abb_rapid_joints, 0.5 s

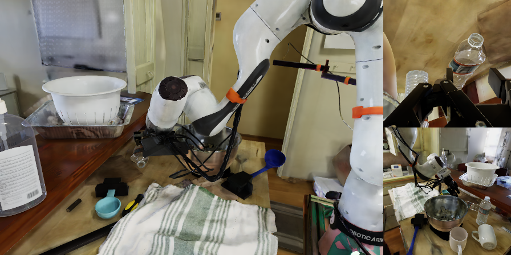R joints -23 16 23 -124 -77 149 112, 644 -49 118, 45 -42 -79, 75 66 7, 46. Camera 218 630 539, 34 -85 -39, -92 -39 5
MoveAbsJ [-22.8,16.4,22.9,-123.7,-76.7,148.8,112.5], vmax, fine, tool0;
g_MoveTo 46.4;

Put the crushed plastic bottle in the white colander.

MoveAbsJ [-21.5,18.9,21.6,-121.7,-78.0,148.8,113.5], vmax, fine, tool0;
g_MoveTo 45.7;
